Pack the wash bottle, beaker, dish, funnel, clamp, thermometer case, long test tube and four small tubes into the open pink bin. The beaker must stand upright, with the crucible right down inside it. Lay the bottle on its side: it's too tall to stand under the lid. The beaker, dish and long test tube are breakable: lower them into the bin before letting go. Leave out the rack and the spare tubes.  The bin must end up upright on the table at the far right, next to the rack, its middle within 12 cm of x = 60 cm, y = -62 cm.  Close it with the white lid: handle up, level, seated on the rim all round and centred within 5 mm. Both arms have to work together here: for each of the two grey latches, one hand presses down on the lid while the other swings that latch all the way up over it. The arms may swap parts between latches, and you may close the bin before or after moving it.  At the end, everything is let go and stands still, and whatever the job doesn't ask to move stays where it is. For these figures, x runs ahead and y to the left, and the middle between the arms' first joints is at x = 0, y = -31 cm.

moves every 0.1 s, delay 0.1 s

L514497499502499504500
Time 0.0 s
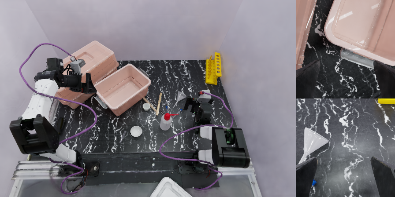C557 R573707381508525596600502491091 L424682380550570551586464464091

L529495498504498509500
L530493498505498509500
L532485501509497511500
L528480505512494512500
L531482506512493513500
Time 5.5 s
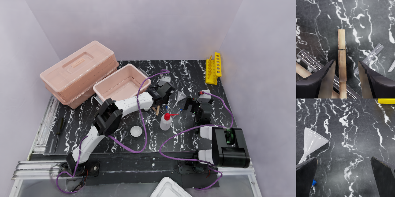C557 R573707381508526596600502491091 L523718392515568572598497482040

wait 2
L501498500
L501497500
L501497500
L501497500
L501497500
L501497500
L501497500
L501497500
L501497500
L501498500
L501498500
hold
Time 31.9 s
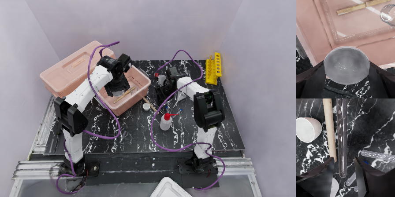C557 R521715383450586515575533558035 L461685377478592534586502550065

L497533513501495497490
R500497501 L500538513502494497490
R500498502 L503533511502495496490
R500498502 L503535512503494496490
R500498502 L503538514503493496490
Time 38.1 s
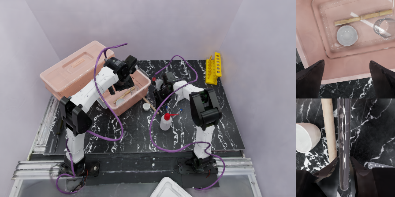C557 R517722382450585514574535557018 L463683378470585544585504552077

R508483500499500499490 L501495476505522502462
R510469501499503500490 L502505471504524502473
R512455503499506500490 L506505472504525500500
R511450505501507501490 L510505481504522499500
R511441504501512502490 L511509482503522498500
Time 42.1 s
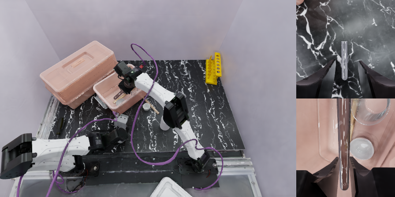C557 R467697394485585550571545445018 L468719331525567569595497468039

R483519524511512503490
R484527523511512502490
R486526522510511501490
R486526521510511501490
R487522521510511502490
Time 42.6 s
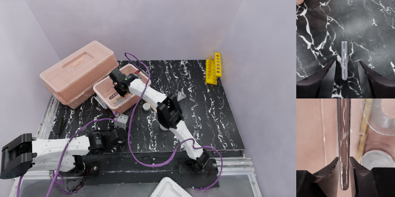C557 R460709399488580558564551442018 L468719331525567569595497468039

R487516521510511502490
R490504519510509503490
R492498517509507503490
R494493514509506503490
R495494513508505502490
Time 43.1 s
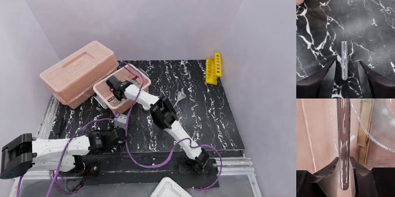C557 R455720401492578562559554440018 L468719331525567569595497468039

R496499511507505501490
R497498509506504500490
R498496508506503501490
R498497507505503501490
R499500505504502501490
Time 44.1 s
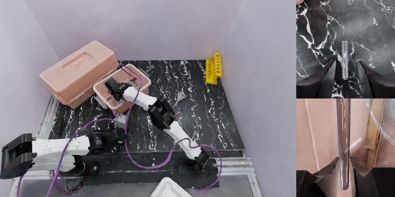C557 R452722403491574566556559441018 L468719331525568569595497468039

R503503502502502498490
R504503502502502498490
R504503501
R504503501
R505502500
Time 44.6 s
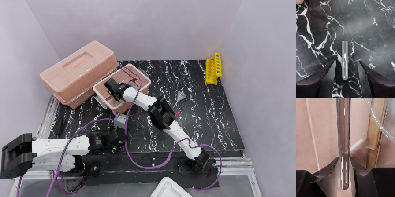C557 R452722403491573568555560442018 L468719331525568569595497468039

R505502499
R505502499
R505502499499500497490
R505503499499500497490
R505503499
R505502499
R504502499
R503502499
R503501499
R503501499
R503501499
R502501499
R502501499
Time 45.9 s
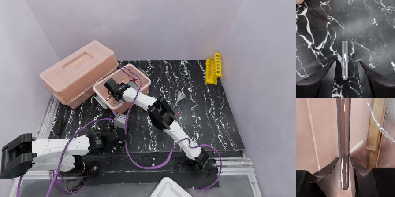C557 R452722404493572569554561442018 L468719331525568569595497468039

hold
hold
hold
hold
R500499500499499501514 L500500501
R501497500499499501512 L499500501501500501500
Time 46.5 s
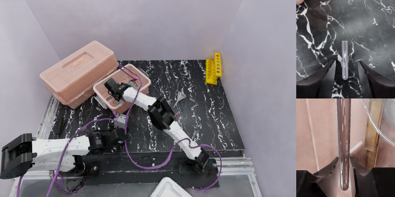C557 R453722403494573568555560442018 L468719331525568569595497468039

R505487495499499500511
R509478490
R512464488501497495500
R513450488504495492500
R506445493507495494500
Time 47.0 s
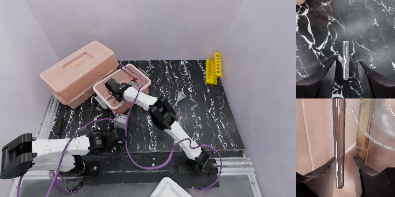C557 R457721401498575566561553441029 L467719331524567570595498469039

R499431498512493495500
R493416502517491495500
R487419506517492500500
R485426508515495506500
R486437508513498509500
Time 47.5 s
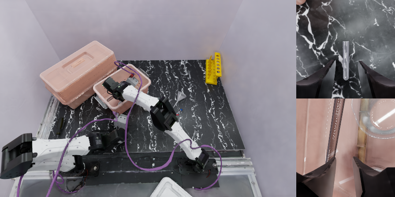C557 R461714398506573568577540450029 L467719332524567570595498469039

R489431508515496506500
R489419508519493502500
R486419508519493505500
R484422508518495509500
R483431508515498513500
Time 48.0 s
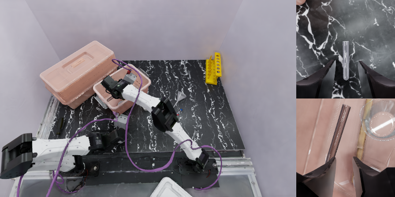C557 R463707397508568573585534459029 L467719331524567570595499468039

R486428509518495509500
R487421509522492505500
R486423508521493507500
R484428507519495511500
R483439508515498514500
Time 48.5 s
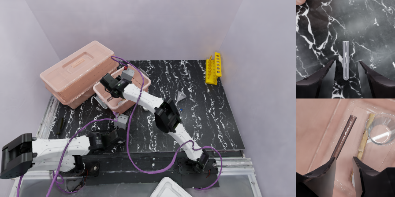C557 R463697398506560580590531470029 L467719331524567570595499468039

R487437507518495510500 L500508498
R489428505522491507500 L499516497499500501500
R489429505521492508500 L499515498
R485427506519494513500 L500509500
R484419507522492514500 L503505501500499497500
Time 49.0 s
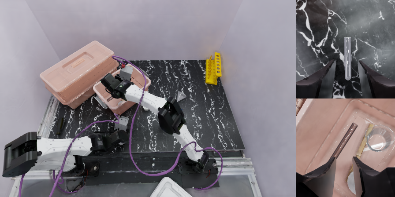C557 R464691397503553585595526481029 L466723330522569569595502468039

R488419504524489511500 L504508501501499496500
R489428503521490511500 L502509501
R486429504519493514500 L502506501
R488427502519489514500 L503503501500499497500
R494430496518484511500 L504505501500499497500
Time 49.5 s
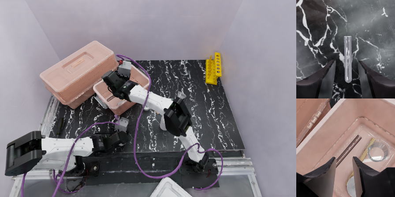C557 R464681398496542590597523494029 L466726330523569569595501468039

R502435489514478508500 L501509500
R503432487511474509500 L500511500499499500500
R504440486506474509513 L498510499499499500467
R507454486501474507513 L496510497498499502467
R508470484497475505509 L493510496497499503478
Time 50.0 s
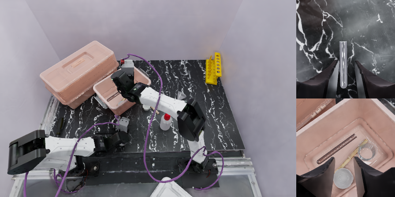C557 R471675392479542588598514516037 L468726332525566571595498468019

R508484479493476501500 L491510496497500503500
R510491475491477499500 L491510496497500503500
R510491474490477499500 L491510496497500503500
R512492473490478498500 L493497495497500503491
R513491474490479497500 L494483496497500502491
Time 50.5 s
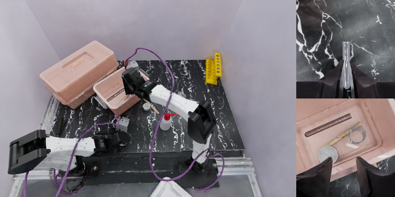C557 R480680386468560573593504537042 L469726332525566571595498469010

R512491475492481497500 L495469499497501502491
R511491476493482497500 L500455505497502500491
R506487482495485500500 L505453508498503498504
R505486484497487501500 L503456513497506499500
R505486487498488502500 L500460514495509502500
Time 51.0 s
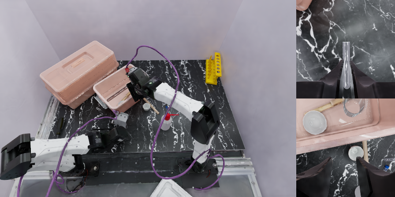C557 R489687377470578555584495554042 L468715333525566571595498468010

R504486487498489502500 L500458518494511503490
R501483492500491505500 L504463513495511501491
R501485492500492504500 L505463512496513500504
R502486491500492503500 L504464512495514501500
R504489489500491501500 L503457517495514501500
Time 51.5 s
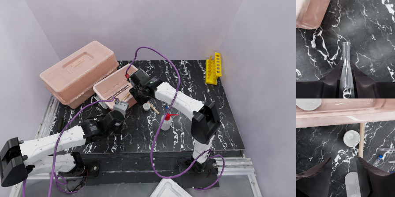C557 R495691372475586544576489564042 L466703341527570566593500462010

R501487492501493503500 L506461514496512500490
R502489491501493502500 L506463513496513500491
R503490491501493502500 L504465512495514502504
R505494489501492500500 L503459517495514501500
R509497489501492498500 L503457524496516500500
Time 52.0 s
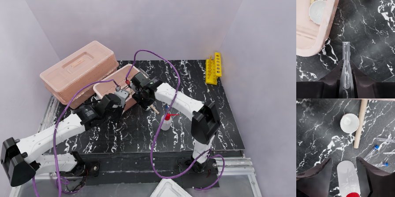C557 R501695367483592536567484572042 L466690349531574560588501453010

R511500489501493497500 L502462527496518500490
R510499491502493497500 L500471526496518500491
R509501501504498505500 L499486528498519500504
R507503512505502513500 L498498528500520498500
R503501518507505518500 L499502526501518497500
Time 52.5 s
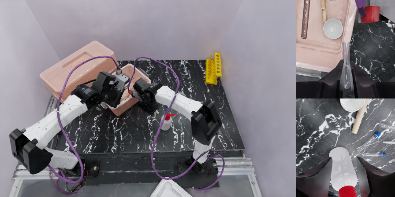C557 R510702361495596527557480579042 L463682362535578552582501442010

R494497530509509526500 L502506530503519495490
R485493535511510530500 L508506534506520492491
R479491533511509531500 L510503533508519491504
R477491534512510531500 L512508534508521490500
R476492535513510532500 L513513532508524490500
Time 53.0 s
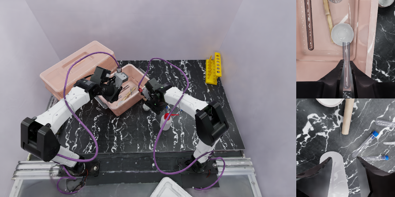C557 R518709366488595528567487573042 L459690373542579544572501430010

R476490533513510530500 L513514528506522491490
R475494530513508527500 L514519526506524491491
R473497527513506523500 L517520525506527490504
R473495523512504521500 L516512521506524490500
R474497521511503518500 L516513524506525490500
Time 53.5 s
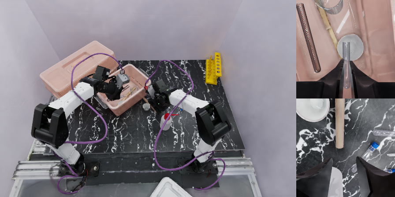C557 R519716370478592532575494566042 L460703382554578533554498416010

R475499521511502517500 L518509527508526488490
R476498519510502516500 L518500527509523488491
R477495518508502515500 L517505525507523488504
R477491518508502515500 L517505521506523489500
R477488518508502514500 L517502520505521489500
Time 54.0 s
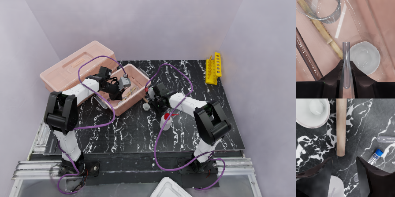C557 R518720371475590535575495566042 L462715390563575520533498406010

R478488516507502514500 L517502511503516490490
R479488515506502513500 L517500502502512491491
R480488514506502513500 L518496500501509491504
R482489514506502512500 L518492500501507491500
R485490513506501510500 L518492501501505491500
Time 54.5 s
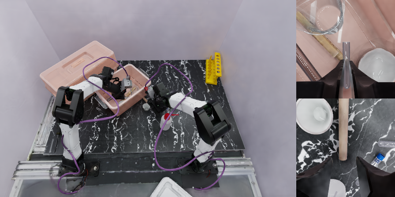C557 R516719372471589536576498565042 L465722394567573512520499402010

R489491511506501507500 L520490502502504491490
R493492510505500504500 L521490502502504491491
R496493507504500502500 L521493500501504491504
R499494505503500501500 L519495499500503492500
R500495503 L517496498499502492500
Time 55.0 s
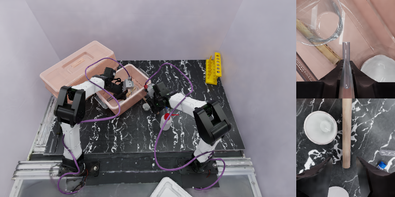C557 R513718374465585540576501564042 L468723395568572513517501402010

R501496501 L515495497499502492490
R501497500 L513494496498502493491
R501497500 L511494496498502493504
R501497500 L510493496498502493500
R501499500 L510494496498502493500
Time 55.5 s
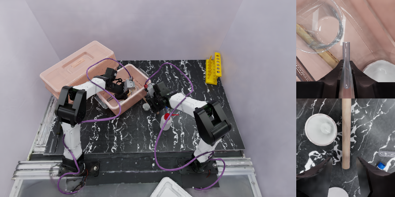C557 R513717375465584541576501564042 L469723395568572513517502401010

L510494496497502493490
L509494496498502494491
L507495496498502495504
L505496498499501496500
L503497499
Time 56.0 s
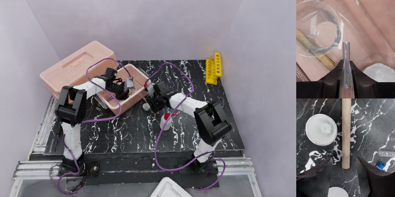C557 R513717375465584541576501564042 L471723394572569511516499401010

L502498500500500499490
hold
L499500500500500501504
hold
R503509497499500499500 L499500500500500501514
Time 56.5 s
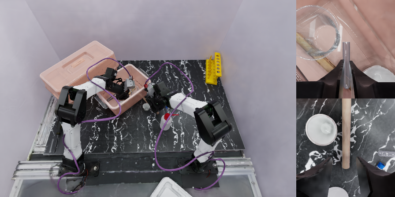C557 R513717375465584541576501564042 L472722394573567511516499401010

R505517496 L499500500500500501513
R505522496 L495488498500500501510
R503522498 L491476496
R500518503500500500500 L488464490501497501500
R500517504 L486450486503495501500
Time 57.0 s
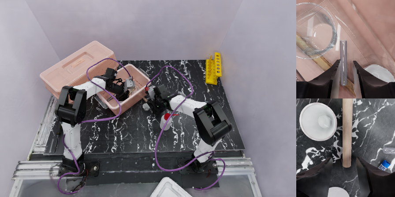C557 R514721372465585540577501564042 L471722392573568509516496401022

R500517504 L485443486505494501500
R501518502 L482445481504492502500
R501518501498499499500 L479455477501490503500
R501519500 L477464473498489504500
R502517500498499499466 L476464473498488505500
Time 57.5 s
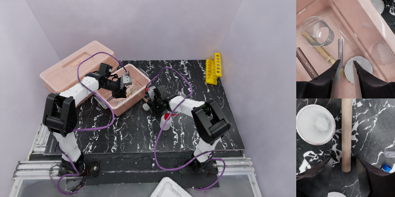C557 R514723373465585540577501564042 L469703386573566516520501402022

R502516499498499499466 L476461474499488505500
R501514499498499499477 L476460474499488505500
R501514498497499499495 L476462473499488505500
R501514498497499499495 L476464473498488505500
R501514498497499499495 L476465473498488505500
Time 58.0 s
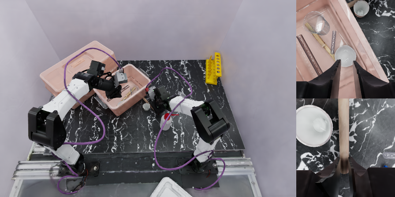C557 R514724374466584541577500564014 L464687377571567523529503404022

R501514497497499498490 L477465470498487504500
R501514496497499498490 L478464469498487504500
R501514496497499498490 L480464470499487503500
R507504496497499499490 L484480466498487502516
R513494496 L489496463497487500516
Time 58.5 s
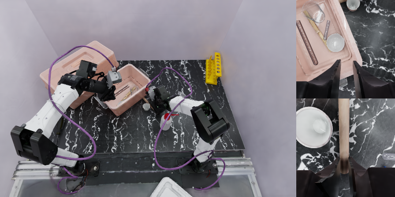C557 R514724374465584542577500564014 L459675366566569530540501408024

R515491495498499499490 L492507467496488500512
R520478495498501499490 L495519470496488499500
R521466494 L498522478498488498500
R518463495 L499522484500490498500
R510453500500504503490 L501519486502490498500
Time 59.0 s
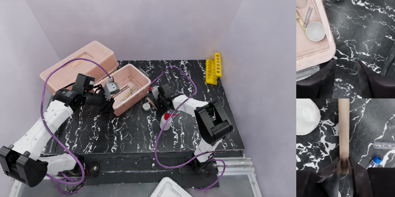C557 R521722373467586539578501563014 L458681349565570529548492413038

R504446504498508505490 L503516490505490498500
R501444505497511506490 L503518489505490499500
R501441504495514507490 L503520489506490500500
R502442500493517507490 L503520491507489500500
R502446498492517507490 L503520493508489500500
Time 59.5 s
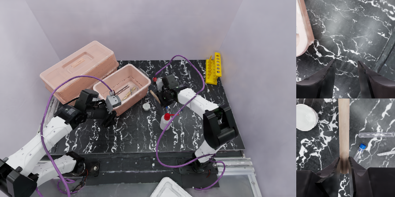C557 R523706376469586540584505554014 L460691339564570532552490415038

R502445497491518508490 L503520492508488500500
R503447496491519509490 L503519494508487500500
R503451495490518508490 L503518495508487500500
R502452495490518509490 L502516499507487499500
R502454494489518509490 L501514503507487499500
